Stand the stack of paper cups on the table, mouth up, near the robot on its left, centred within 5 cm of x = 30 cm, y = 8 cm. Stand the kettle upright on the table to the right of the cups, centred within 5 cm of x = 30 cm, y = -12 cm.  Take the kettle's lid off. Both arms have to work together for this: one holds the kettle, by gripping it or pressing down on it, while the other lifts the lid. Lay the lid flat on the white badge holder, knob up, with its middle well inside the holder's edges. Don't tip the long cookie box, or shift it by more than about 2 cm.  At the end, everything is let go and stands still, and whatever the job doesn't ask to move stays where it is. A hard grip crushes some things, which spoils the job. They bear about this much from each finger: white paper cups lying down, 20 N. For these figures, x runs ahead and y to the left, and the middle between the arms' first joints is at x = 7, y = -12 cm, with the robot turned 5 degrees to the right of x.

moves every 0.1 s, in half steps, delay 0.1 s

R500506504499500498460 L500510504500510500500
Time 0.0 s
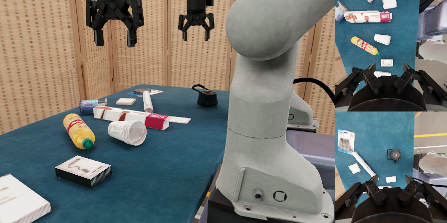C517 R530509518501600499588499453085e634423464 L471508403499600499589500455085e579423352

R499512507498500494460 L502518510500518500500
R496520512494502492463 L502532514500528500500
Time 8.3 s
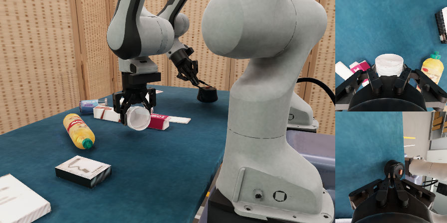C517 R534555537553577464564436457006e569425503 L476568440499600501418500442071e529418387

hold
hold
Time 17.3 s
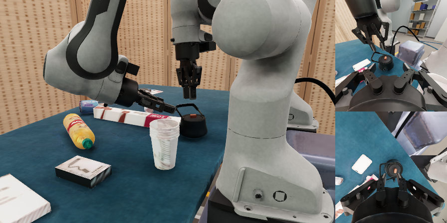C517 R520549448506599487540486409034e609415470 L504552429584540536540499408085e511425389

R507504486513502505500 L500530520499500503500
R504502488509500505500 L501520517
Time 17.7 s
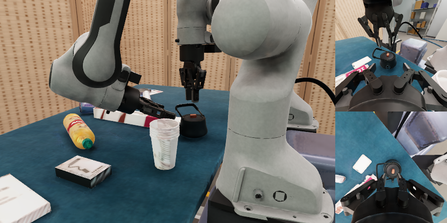C517 R521550445502600495539494408034e611416468 L504558432584541536540499408085e508428393

R502502495507500501500 L499516507
R502502495 L499514507
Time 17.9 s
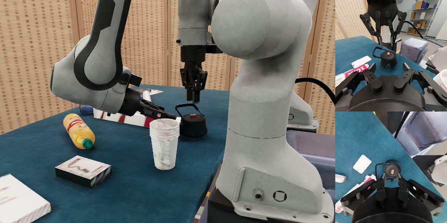C517 R522550444501600497540497408034e611416467 L504560433584540536540499408085e507429395

R500500496505500502500 L500514506
R502502495505500502500 L499514509
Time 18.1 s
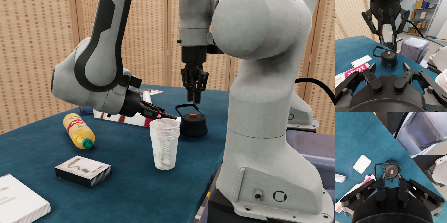C517 R522550443501600498540498408034e612416467 L504561434584540536540499408085e506430396

L500510506
L499504503
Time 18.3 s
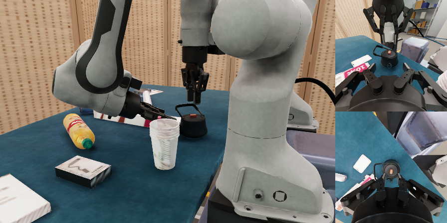C517 R522550442500600500540500408034e612416466 L504562435584540536540499408085e506430396

R497498503
hold
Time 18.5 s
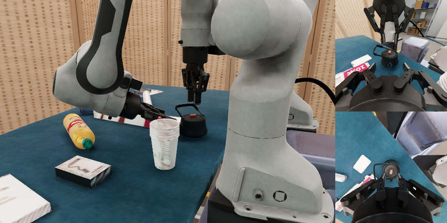C517 R522550442500600500539500408034e612416466 L504562435584540536540499408085e505431397

hold
hold
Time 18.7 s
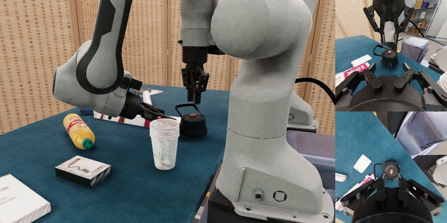C517 R522550443500600500540500408034e612416466 L504562435584541536540499408085e505431396

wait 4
R500512500500508500500 L518514508
R498526501500518500500 L536528513
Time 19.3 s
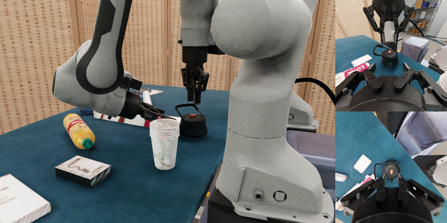C517 R522550443500600500537500407034e611416466 L505563435584541536540499408085e506431397

R497540499501516502500 L550534520
R497546499501512502500 L549530523
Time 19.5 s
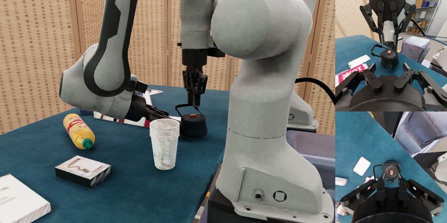C517 R522553443500600500532500405034e609416466 L509565436584541536539499408085e506431398

R499536498500508500500 L542516522
R499526498 L538510519
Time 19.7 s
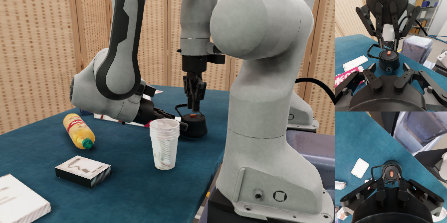C517 R522557443500600500528500404034e604415466 L514568439584541536539499408085e506432400

R497518499 L530506514
R499516498 L524504512
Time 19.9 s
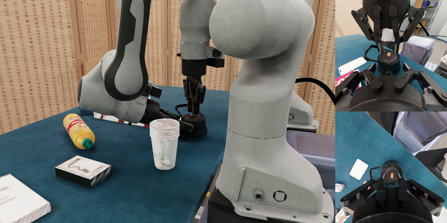C517 R522560443501600500528500404034e600415467 L518569440584541536539499408085e507432401

R499512498 L511502506
R499506498 L503500503
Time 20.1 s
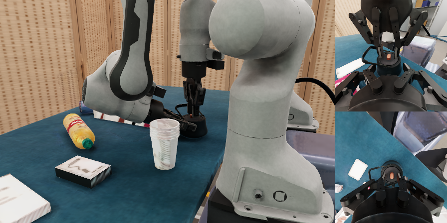C517 R522561443501600500528500404034e598415467 L520569441584541536539499408085e508432401

R499502498501500502466 L498500501500500500460
R501502497501500502466 L498500501500500500460
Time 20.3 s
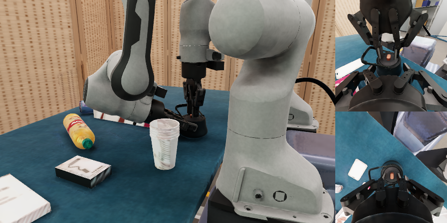C517 R522561443500600500528500404030e598415467 L520569441584541536539499408081e508432401

R500502500500500500469 L498500501500500500460
R500500500500500500479 L500500500500500500460
